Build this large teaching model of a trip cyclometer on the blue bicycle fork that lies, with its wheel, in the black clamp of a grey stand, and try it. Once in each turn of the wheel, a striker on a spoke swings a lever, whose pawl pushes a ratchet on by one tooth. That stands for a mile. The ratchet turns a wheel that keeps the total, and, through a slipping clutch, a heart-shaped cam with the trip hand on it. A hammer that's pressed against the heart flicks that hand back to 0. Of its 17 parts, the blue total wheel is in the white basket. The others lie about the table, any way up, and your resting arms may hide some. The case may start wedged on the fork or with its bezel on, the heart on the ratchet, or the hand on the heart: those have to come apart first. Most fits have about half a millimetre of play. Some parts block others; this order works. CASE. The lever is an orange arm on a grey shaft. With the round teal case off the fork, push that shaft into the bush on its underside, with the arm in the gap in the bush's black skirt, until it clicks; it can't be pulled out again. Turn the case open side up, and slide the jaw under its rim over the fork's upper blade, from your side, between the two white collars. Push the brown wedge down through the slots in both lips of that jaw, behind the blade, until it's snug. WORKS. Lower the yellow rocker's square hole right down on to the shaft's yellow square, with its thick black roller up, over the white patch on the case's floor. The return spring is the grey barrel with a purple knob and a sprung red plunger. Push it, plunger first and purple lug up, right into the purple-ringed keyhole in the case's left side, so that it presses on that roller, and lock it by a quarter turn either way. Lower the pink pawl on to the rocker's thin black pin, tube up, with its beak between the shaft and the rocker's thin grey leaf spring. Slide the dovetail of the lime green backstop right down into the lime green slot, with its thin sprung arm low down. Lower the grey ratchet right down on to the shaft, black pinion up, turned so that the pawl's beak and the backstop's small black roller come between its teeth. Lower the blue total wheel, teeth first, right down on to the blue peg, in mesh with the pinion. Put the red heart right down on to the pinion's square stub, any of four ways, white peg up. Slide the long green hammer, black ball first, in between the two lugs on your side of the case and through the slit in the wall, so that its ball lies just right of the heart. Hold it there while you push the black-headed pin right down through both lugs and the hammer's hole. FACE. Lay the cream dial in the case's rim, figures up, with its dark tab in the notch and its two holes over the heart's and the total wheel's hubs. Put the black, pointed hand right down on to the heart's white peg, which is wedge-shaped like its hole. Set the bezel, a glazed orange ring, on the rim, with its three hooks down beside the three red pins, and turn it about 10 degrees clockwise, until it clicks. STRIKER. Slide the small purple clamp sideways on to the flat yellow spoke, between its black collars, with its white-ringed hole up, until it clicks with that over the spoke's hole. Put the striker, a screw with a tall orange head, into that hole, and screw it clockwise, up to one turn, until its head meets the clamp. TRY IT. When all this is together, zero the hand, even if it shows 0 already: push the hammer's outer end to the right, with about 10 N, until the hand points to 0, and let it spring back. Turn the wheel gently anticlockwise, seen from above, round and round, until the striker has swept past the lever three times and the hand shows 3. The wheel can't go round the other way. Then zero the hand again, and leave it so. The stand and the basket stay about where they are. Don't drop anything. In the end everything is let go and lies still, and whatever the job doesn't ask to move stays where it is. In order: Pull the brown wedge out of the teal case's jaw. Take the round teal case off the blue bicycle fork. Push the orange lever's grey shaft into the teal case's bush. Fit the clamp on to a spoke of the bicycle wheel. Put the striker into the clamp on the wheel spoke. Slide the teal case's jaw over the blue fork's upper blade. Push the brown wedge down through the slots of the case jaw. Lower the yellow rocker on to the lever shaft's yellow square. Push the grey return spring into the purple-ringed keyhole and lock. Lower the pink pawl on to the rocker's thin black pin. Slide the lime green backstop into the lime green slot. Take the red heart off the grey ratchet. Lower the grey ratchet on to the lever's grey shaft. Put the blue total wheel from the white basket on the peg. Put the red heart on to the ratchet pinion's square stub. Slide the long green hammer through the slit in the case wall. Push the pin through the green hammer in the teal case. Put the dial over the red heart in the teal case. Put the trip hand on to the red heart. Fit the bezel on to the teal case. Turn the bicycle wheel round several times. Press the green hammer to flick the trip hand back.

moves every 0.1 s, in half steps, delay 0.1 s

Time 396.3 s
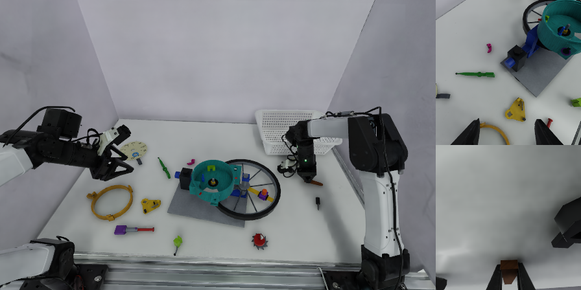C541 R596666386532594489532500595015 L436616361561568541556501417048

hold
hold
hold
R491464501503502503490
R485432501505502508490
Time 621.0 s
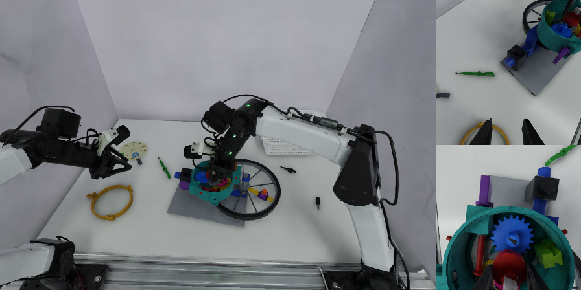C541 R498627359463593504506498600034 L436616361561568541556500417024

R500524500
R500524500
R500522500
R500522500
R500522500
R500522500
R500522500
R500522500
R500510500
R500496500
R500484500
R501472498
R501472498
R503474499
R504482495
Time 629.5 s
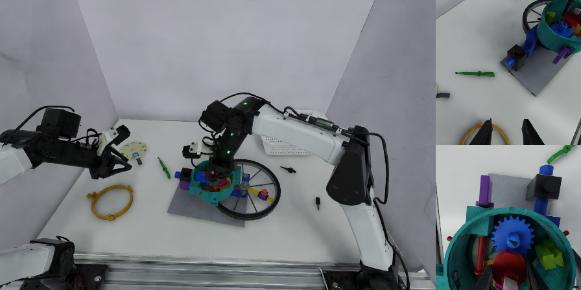C541 R498627359466594502506500600034 L436616361561568541556500417024

R502470501
R500472500
R500478500
R503486499
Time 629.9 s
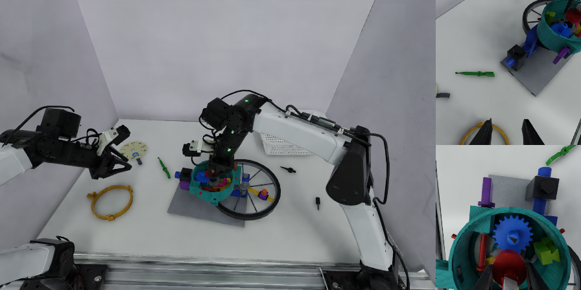C541 R498625358466594502506500600034 L436616361561568541556500417024

R502488501
R502490501
R500488500
R500490500
R500490500
R500490500
R500490500
R500490500
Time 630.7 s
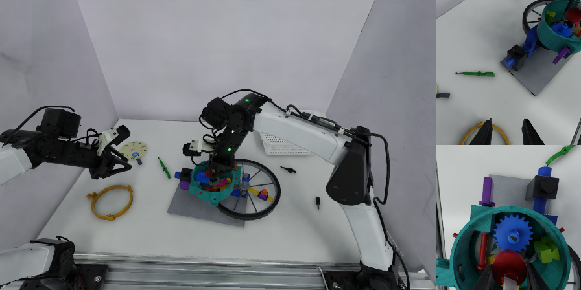C541 R499624358466594502506500600034 L436616361561568541556500417024

R501492503
R501498503
hold
R498504499
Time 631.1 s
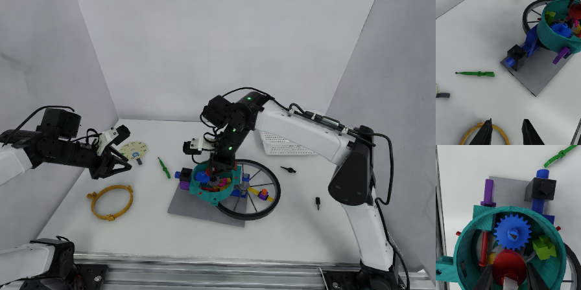C541 R499623358465593503506499600034 L436616361561568541556500417024

R498504499
R499504502
R499504502
R499504502
hold
R499504502
R499504502
R497508501
R496512500
R497512501
R500512500
R500510500
R500508500
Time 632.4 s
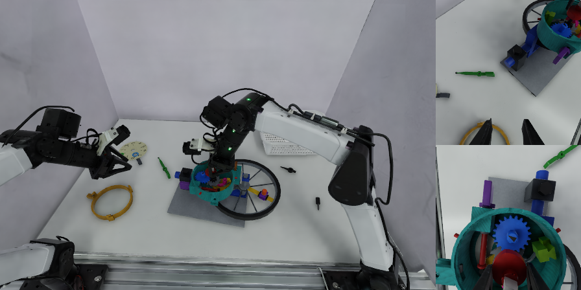C541 R498624359464593503505499600034 L436616361561568541556500417024

R500506500
R502504501
R502504501
R502504501
R500504500
R500504500
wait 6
R500504500
hold
hold
R501506498
R500510500
R500512500
R499508502
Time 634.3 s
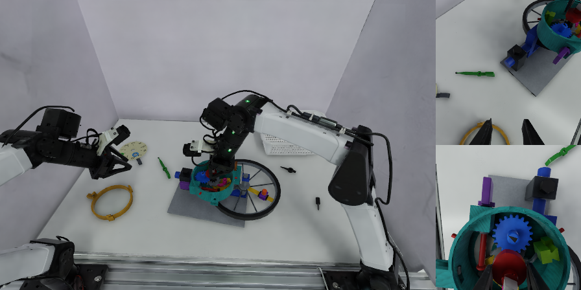C541 R499625358465594502506499600034 L436616361561568541556500417024

R497506503
R497504503
R497502501
R500504500
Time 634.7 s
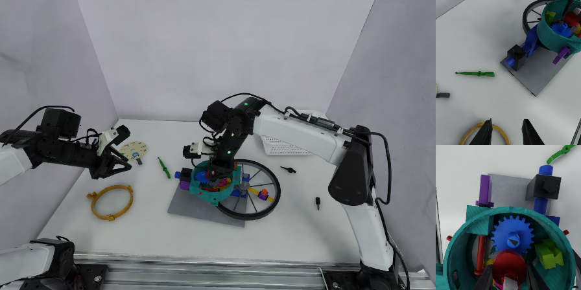C541 R498627359465594502506500600034 L436616361561568541556500417024

R500510500
R501514503
R501520503
R501526503
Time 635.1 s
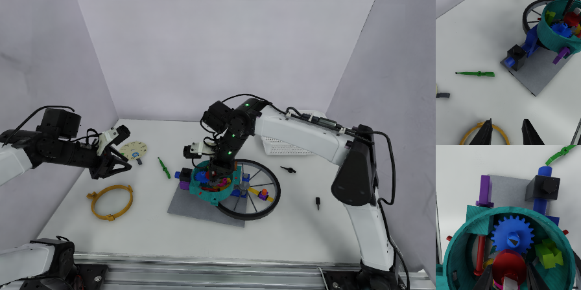C541 R498627359464593503506499600034 L436616361561568541556500417024

R500524500
R500524500
R500524500
R500524500
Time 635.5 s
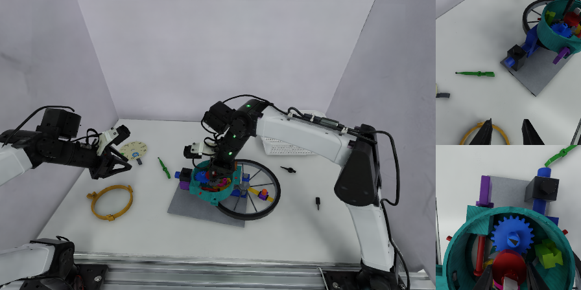C541 R498627359463593504506498600034 L436616361561568541556500417024

R500524500
R500524500
R500524500
R500524500
R500524500
R500524500
R500524500
R500524500
R500524500
R501512498
R501500498
R499486497
R499474497
R501476498
R503480497
R506488496
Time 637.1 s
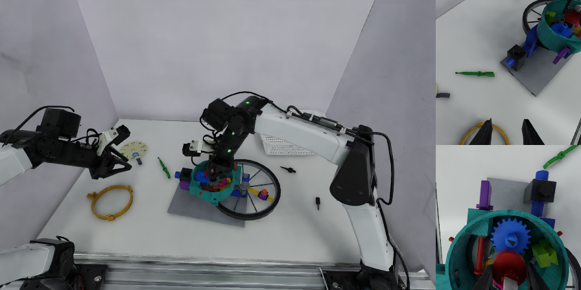C541 R498625359464593504506498600034 L436616361561568541556500417024

R504490495
R503490497
R501490498
R500490500
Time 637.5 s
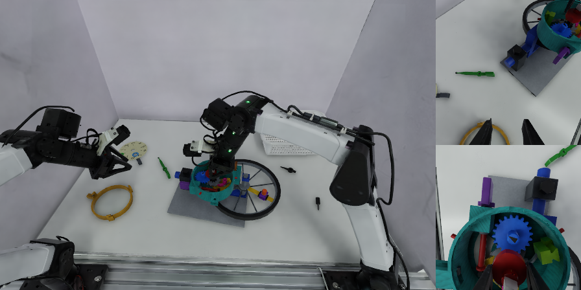C541 R498625358465593503506499600034 L436616361561568541556500417024

R500494500
hold
R503504499
R502504501
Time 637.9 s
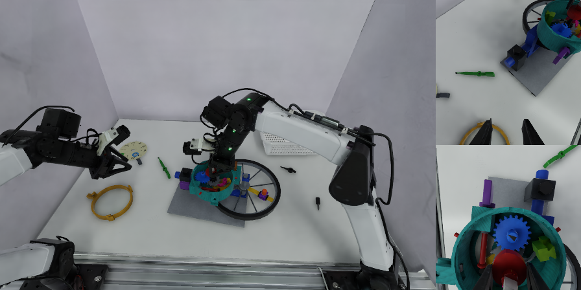C541 R499624358465593503506499600034 L436616361561568541556500417024

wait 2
R499504502
R501508503501502503490
R501508503
R501508503
R499494504
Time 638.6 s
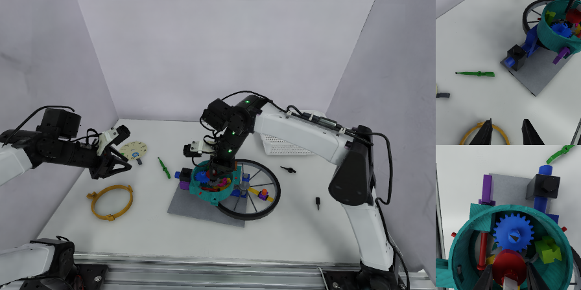C541 R499626358466594502506500600034 L436616361561568541556500417024

R496488505504500506490
R497488503
R497488503
R499490504
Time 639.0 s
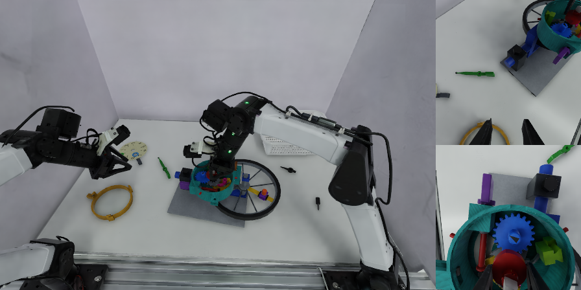C541 R499626358466594502506500600034 L436616361561568541556500417024

R499488502
R500486500
R502484501
R502484501
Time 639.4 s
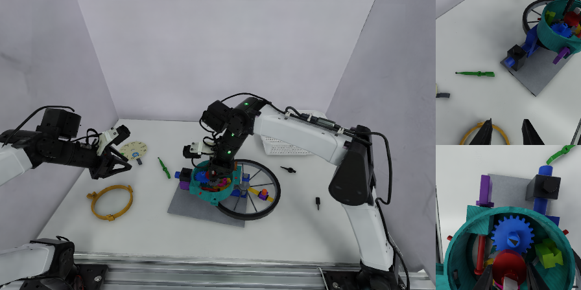C541 R498627359465594503506499600034 L436616361561568541556500417024

R503490499
R502496501
hold
hold
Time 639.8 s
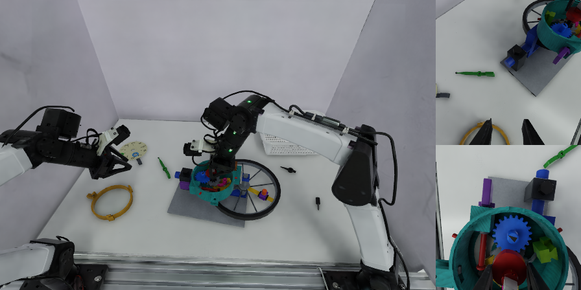C541 R499624358464593504506498600034 L436616361561568541556500417024

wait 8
R499504497
R499504497
R499504497
R498504495
R498508495
R499512497
R499514497
R497514497
R494512500
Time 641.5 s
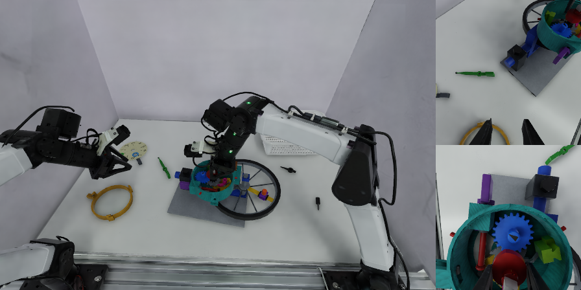C541 R499626358465594503506499600034 L436616361561568541556500417024

R494510500
R496514499
R496518499
R499520497
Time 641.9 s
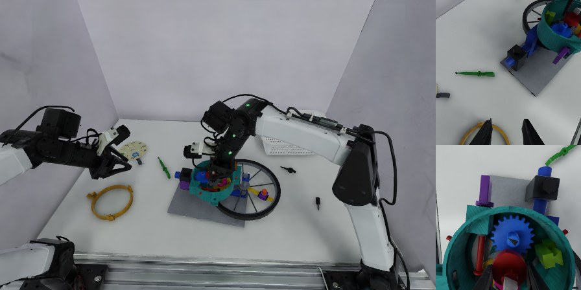C541 R498627359464593503506499600034 L436616361561568541556500417024

R497526497
R497526497
R497526497
R497526497
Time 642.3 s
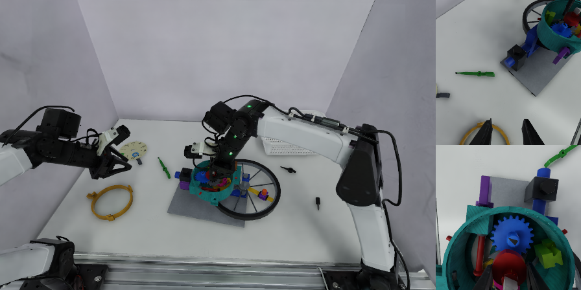C541 R498627359462593504506498600034 L436616361561568541556500417024

R497526497
R499526497
R500524500496500494490
R500524500496500494490
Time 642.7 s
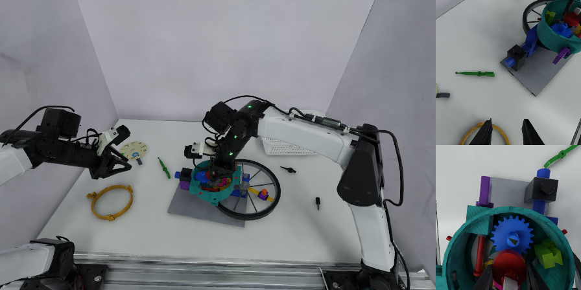C541 R498627359462592504506498600034 L436616361561568541556500417024

R500524500496500494490
R499524497496500494490
R499524497496500494490
R500524500496500494490
R500524500498500495490
R502524501496500494490
R500524500496500494490
R502524501498500495490
R500524500498500495490
R500520500497508497490
R501516503497514497490
R501514503498522499490
R501510503500524500490
R500510500500524500490
